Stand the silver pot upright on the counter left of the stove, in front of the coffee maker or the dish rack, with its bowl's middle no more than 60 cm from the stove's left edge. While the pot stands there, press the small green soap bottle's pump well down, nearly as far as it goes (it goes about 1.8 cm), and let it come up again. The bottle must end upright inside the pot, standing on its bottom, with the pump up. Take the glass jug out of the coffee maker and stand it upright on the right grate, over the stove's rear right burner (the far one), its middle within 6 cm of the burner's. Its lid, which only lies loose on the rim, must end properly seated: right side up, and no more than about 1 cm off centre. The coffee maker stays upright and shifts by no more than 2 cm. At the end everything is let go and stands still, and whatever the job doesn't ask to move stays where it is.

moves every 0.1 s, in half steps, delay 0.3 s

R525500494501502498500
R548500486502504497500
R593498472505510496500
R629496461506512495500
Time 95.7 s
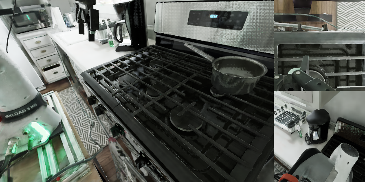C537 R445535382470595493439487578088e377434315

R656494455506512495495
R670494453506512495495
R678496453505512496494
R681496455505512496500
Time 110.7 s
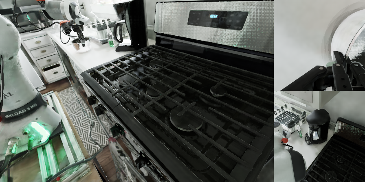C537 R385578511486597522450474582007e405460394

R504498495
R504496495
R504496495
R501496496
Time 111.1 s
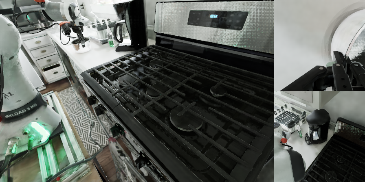C537 R385579511486596522449474582007e405460394

R501496496
R501496496
R501496496
R501496496
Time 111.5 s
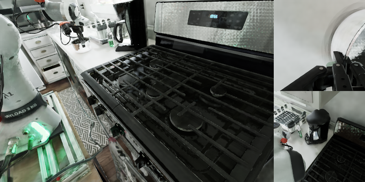C537 R385579511486597522448474582007e405460394

R500496497
hold
hold
hold
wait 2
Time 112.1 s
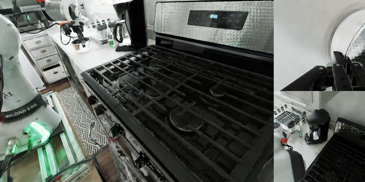C537 R386579510486597522448474582007e405459394

hold
R498502499500502500534
R498502499500502500534
R498502499498502499531
R500508497497502500522
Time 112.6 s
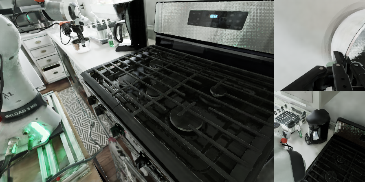C537 R385578511486596522448474582009e405459393

R499514494497502500513
R499516494
R501514496
R500510500
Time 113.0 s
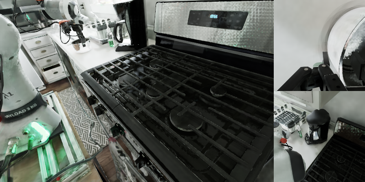C537 R385577511486596523448473581041e405458393

R500506503
R501506506
R501504506
R501504506
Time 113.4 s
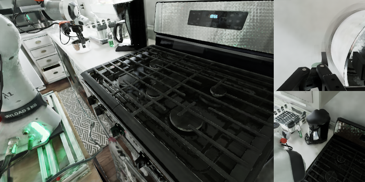C537 R385578510486597522449474582041e405458393

R501502506
R503478502
R505454496
R516418492502498494500
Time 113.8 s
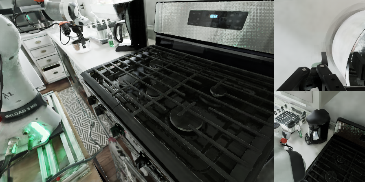C537 R385579510486597522449474582041e405458393

R528388483503498490500
R553380490509494472506
R575386496515492454506
R589406502521492438509
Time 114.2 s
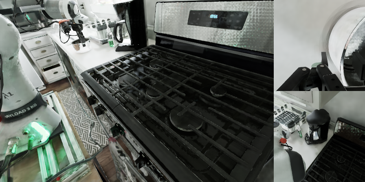C537 R386572511487596524449473582041e404456391

R589426504523492432505
R586438512524490431509
R587442518526490432505
R583444520526490435508
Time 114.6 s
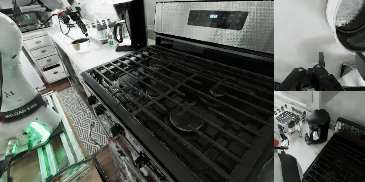C537 R399556514512594533440481578052e400450386

R579444522526488439500
R561452516522490451505
R548460513517490460500
R525476506511492476500
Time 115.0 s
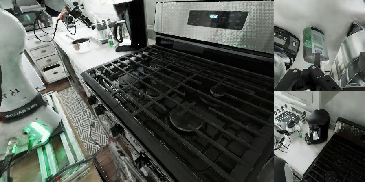C537 R413548519542579545433494574062e394449384

R509488502505494486500
R498498499502494494500
R497500498500494497500
R497502498
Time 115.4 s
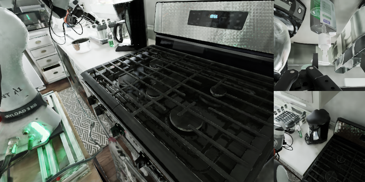C537 R420543521553568551431499572063e391449383

R497502498
R497502498
R498502496
R498502496
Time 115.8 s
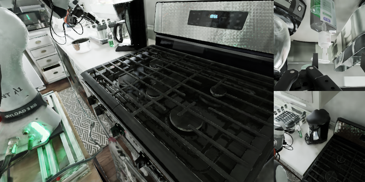C537 R419543521553567552430500572063e391449383

R499502494
hold
hold
R500496497
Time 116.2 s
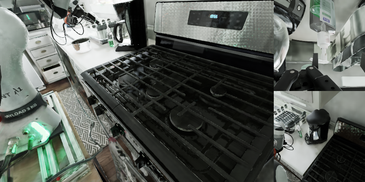C537 R419544521552567552429500570063e391449383

R501496498
R501496498
R501496498
hold
hold
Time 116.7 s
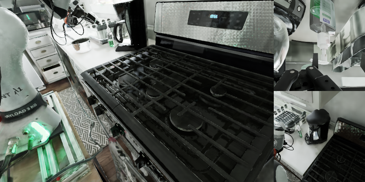C537 R419544521552567553429500570063e391449383

hold
hold
hold
R520518510
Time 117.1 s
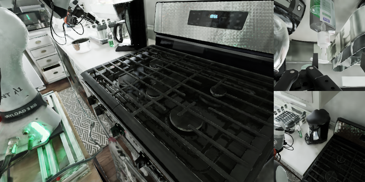C537 R419543521552567553429500570063e392449383

R537534520
R560558537
R575576554
R574582568
R567580578
R550568577
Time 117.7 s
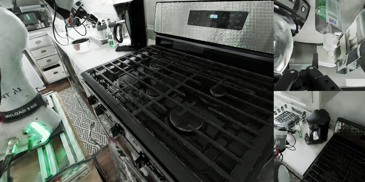C537 R426548521552568551430500571063e393451386

R536556575504496495500
R519536562504496495500
R507520550
R503510540
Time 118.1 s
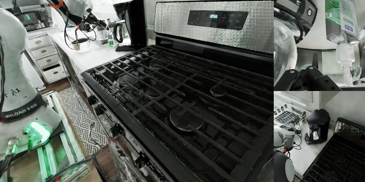C537 R436558526552569551430500572063e396458393

R500506533
R501506528501498498460
R501506526501498498460
R500508523501498498460
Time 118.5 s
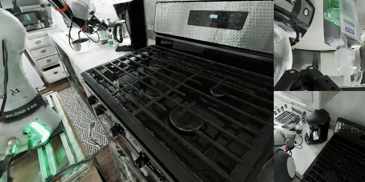C537 R437560529552568552430500571063e397462396

R501508516500498497460
R500506510498500499460
R502502504500500500471
R501502498499500502472
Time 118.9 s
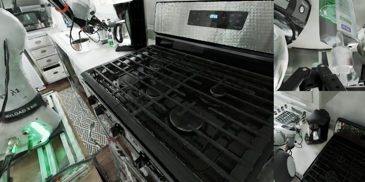C537 R436561532552567553429500571030e396463397

R501502496497500500472
R501502496497500500472
R501502496
R501502496
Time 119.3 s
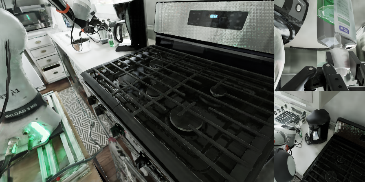C537 R437561533552567553429500571028e396464398

R501502496
R501502496
R498486493
R496468492
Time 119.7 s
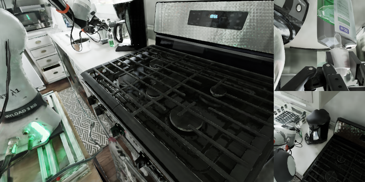C537 R437561533552567553429500570028e397464398

R493446490
R487422488
R490426487
R489440484
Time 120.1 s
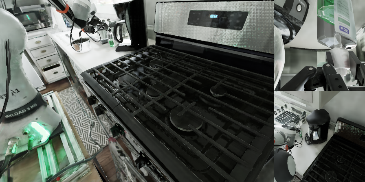C537 R437560533552568552429500570028e397464398

R494462481
R496478479
R496484479
R496482479
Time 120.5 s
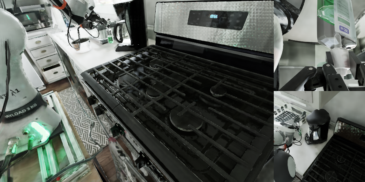C537 R436553534552567553428500570028e397461396

R493480482
R495482486
R497488490
R499496494
